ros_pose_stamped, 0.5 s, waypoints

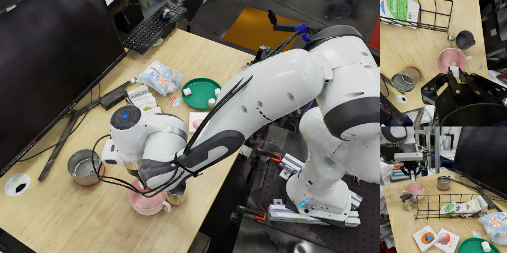R 509 234 157, 0 0 -100, -87 49 0, 23. Camera 234 560 1030, 21 -54 -82, -93 -36 1
pose: {position: {x: 0.5090, y: 0.2345, z: 0.1570}, orientation: {x: 0.506, y: -0.863, z: 0.002, w: 0.001}}
gripper: {position: 0.0226}

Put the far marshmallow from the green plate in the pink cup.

pose: {position: {x: 0.5088, y: 0.2273, z: 0.1013}, orientation: {x: 0.506, y: -0.863, z: 0.004, w: -0.009}}
gripper: {position: 0.0223}
